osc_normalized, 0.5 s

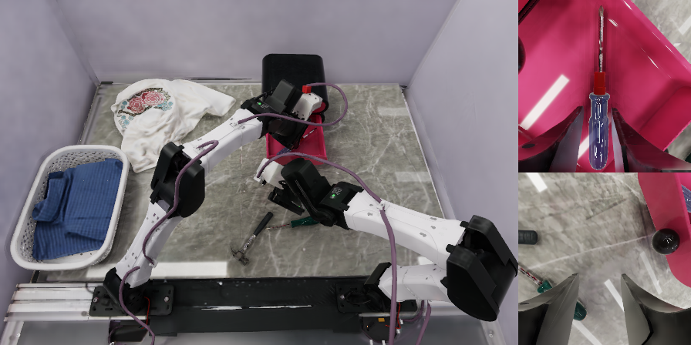R 257 -104 104, 60 31 -74, 78 -46 43, 46. L 426 -116 100, 36 -54 -76, -75 -66 11, 30. Camera -124 9 860, 50 -3 -86, -2 -100 2

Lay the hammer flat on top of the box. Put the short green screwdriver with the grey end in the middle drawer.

[-0.131, 0.018, -0.019, -0.206, 0.237, 0.445, -0.10, -0.021, 0.214, 0.279, -0.036, -0.068, 0.132, -0.50]
